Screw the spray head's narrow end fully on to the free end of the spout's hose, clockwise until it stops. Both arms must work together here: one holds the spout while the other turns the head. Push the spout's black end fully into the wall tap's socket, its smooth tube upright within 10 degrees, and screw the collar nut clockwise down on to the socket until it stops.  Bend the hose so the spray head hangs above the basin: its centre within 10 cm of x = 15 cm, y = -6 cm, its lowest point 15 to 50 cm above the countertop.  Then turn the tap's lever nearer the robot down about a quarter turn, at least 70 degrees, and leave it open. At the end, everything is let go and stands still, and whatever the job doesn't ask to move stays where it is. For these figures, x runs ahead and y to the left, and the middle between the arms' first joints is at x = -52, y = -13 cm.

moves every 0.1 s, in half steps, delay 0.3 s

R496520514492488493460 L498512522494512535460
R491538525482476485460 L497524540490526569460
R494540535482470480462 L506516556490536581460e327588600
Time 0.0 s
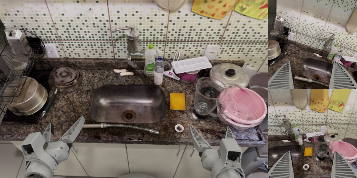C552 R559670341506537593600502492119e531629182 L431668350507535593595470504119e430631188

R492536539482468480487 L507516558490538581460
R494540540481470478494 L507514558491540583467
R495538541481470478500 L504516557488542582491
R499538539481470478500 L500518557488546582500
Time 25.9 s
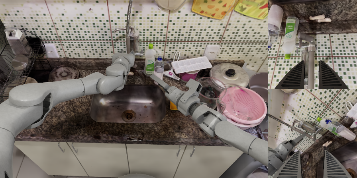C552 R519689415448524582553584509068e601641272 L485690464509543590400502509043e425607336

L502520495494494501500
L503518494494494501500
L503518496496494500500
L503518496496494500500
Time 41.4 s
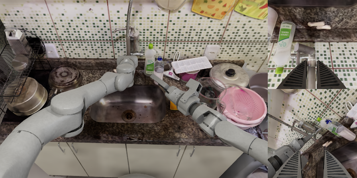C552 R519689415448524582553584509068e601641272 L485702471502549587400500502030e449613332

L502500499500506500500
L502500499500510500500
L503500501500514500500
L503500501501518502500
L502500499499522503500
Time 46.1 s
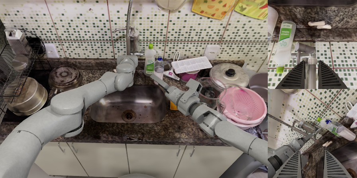C552 R519689415448524582553584509068e601641272 L485701471502548587400500502038e449613332

L498500501500500500495
L500500500500500500495
L502500499500500500495
L502500499500500500495
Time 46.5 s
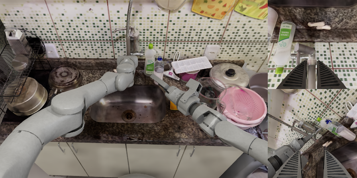C552 R519689415448524582553584509068e601641272 L485702471501549587400500501031e449613332

L502500499500500500509
hold
hold
hold
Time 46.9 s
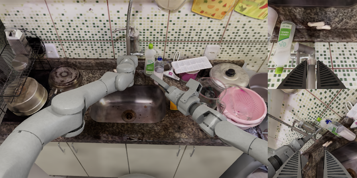C552 R519689415448524582553584509068e601641272 L485702471501549587400500501030e449613332

hold
L502500499500504500500
L502500499500506500500
L501500502500510500500
L501500502500514500500
L503500501500518500500
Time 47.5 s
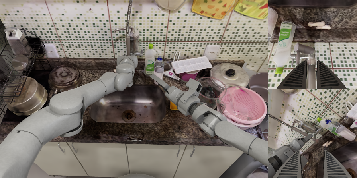C552 R519689415448524582553584509068e601641272 L485702470502549587400501502030e447613333

L503498501500520500500
L502498499500522500500
L502498499501524502500
L501498502501524502500
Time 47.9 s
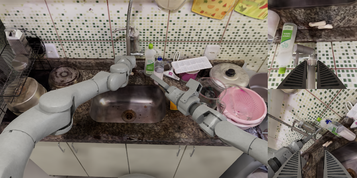C552 R519689415448524582553584509068e601641272 L485702471511549587401501512030e440613334

L501498502500524500500
L503498501500524500500
L502498499500522500500
L502496499500518500500
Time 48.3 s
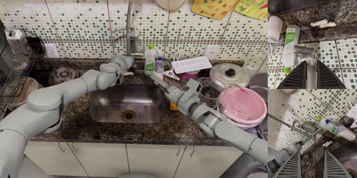C552 R519689415448524582553584509068e601641272 L486702470524548584404500527030e433612335

L501498502500516500500
L501498502500512500500
L503498501501508502500
hold
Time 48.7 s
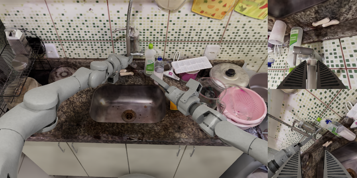C552 R519689415448524582553584509068e601641272 L486702470537548579409501542030e432611335

hold
L501498502500502500516
L501498502500502500516
L496498502501500502510
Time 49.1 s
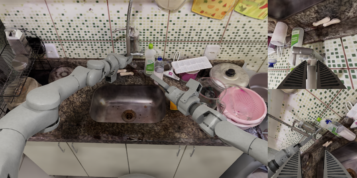C552 R519689415448524582553584509068e601641272 L486702470539549578410501544030e433611335

L496498500
L496496502
L497498504
hold
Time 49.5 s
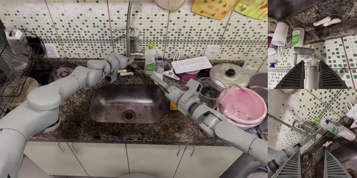C552 R519689415448524582553584509068e601641272 L487702470540549578411500545044e434611335

L502500499498496501500
L500500500496492502500
L500498500496488500500
L499496503496484500500
